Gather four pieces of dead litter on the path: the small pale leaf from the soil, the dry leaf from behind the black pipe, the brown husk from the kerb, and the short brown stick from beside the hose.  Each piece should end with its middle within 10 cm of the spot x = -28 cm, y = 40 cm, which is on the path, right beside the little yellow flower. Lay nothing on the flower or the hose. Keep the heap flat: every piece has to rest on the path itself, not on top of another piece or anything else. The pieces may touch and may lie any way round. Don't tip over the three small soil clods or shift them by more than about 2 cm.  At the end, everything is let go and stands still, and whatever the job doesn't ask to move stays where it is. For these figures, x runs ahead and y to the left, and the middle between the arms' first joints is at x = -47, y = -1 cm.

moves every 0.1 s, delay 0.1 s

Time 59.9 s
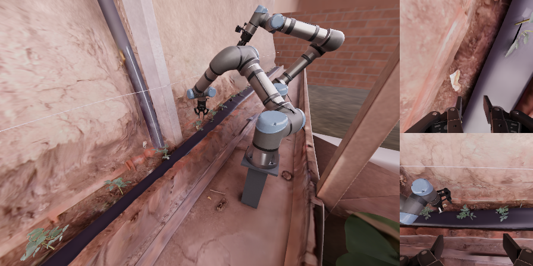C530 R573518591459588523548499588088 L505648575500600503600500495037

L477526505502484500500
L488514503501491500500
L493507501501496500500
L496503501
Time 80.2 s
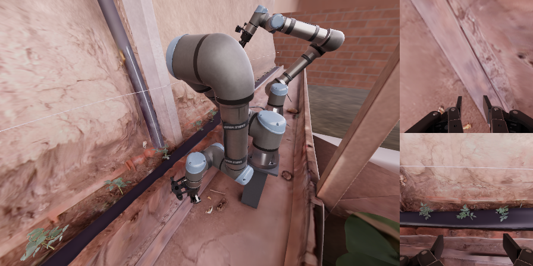C530 R573518591459588523548499588088 L486670383489597521458476587036

L408420524498555533500
L411413530497555533500
L417407535496553534500
L425404539495551533500
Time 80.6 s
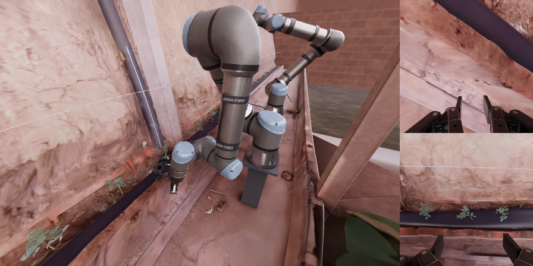C530 R573518591459588523548499588088 L464652388475592529508472596036

L434404542495548532500
L444407542494544530500
L454414541495539528500
L463424537495533524500
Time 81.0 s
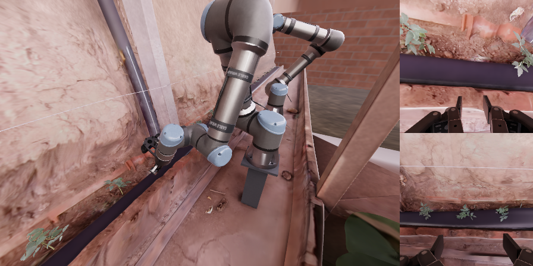C530 R573518591459588523548499588088 L446627399464584540555485582036

L472437531496526520500
L481453524497519515500
L488469516498512510500
L493482509499507506500
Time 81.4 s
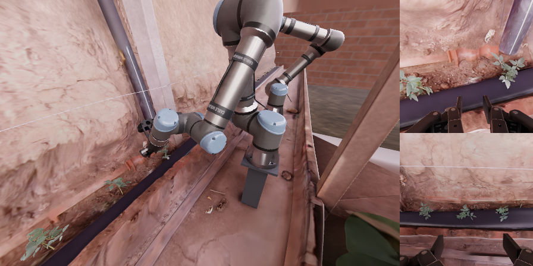C530 R573518591459588523548499588088 L440613406460580545572498569036

L496490505500504503500
L497495503
L498497502
L498498501
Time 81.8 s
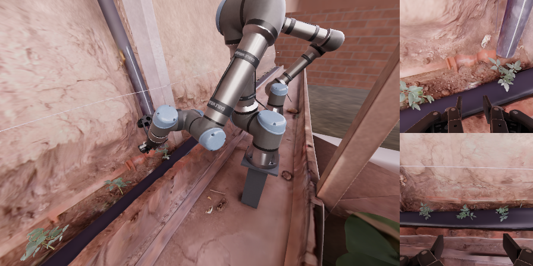C530 R573518591459588523548499588088 L439611407459579546575499567036

hold
hold
hold
hold
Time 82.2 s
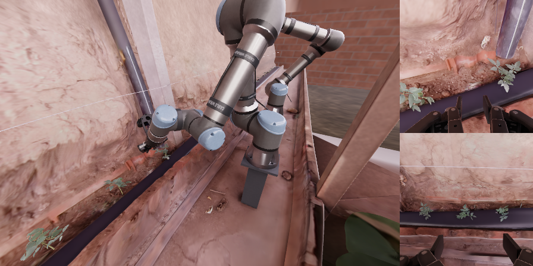C530 R573518591459588523548499588088 L439611407459579547575500566036

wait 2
L497503504498500500500
L486510515496503502500
L470521533492507504500
L454533557488512507500
L443544583485516511500
L439552607484518514500
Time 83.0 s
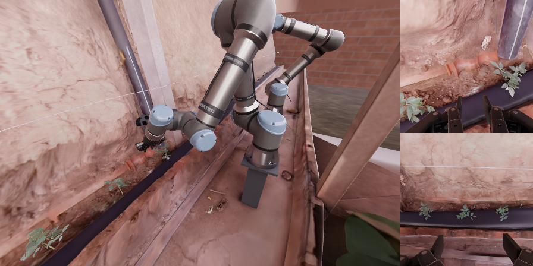C530 R573518591459588523548499588088 L433615414459580544578506562036

L453543590487514512500
L459545601489514514500
L468544605490513515500
L476542604492512515500
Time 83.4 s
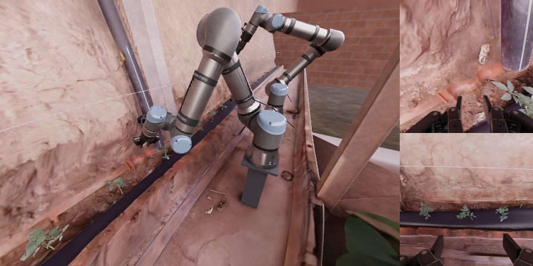C530 R573518591459588523548499588088 L420626437456580540584521549036

L484535589494510512500
L492525563496506508500
L496516538498504505500
L499509520499502503500
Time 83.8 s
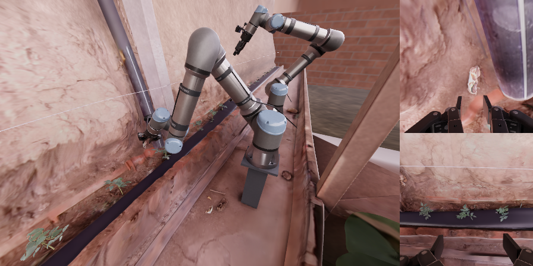C530 R573518591459588523548499588088 L415634459451577540585533541036

L500505509
L500503504
L500502501
hold
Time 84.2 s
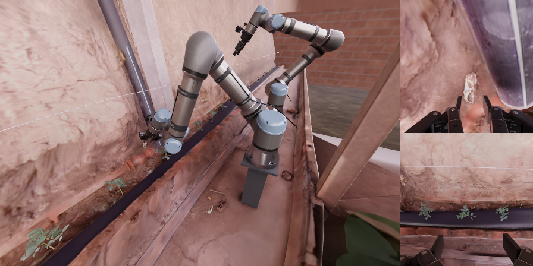C530 R573518591459588523548499588088 L415635462450577540585535539036

hold
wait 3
L497504501499499499500
L494507503499499498500
L492510504498499497500
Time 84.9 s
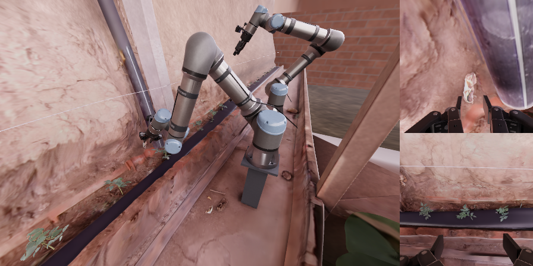C530 R573518591459588523548499588088 L415636463450577540585535539036

L491512506498500497500
L492511505498500497500
L492510505498500497500
L493510505498500498500
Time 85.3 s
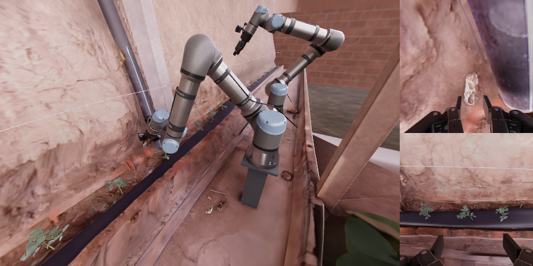C530 R573518591459588523548499588088 L413638463452579538586534539036

L493509505
L494509504498500498500
L494508504
L495507504
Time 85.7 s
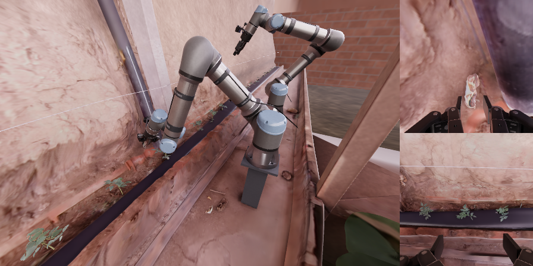C530 R573518591459588523548499588088 L411641464453580537586533539036

L496506504499500498500
L496506503
L496505503
L497504502
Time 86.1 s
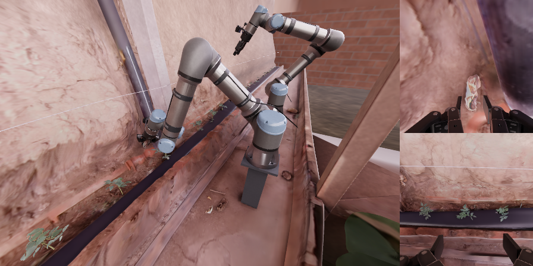C530 R573518591459588523548499588088 L410642465454581536587532538036

L498504502
L498504502
L498504502
L498504503
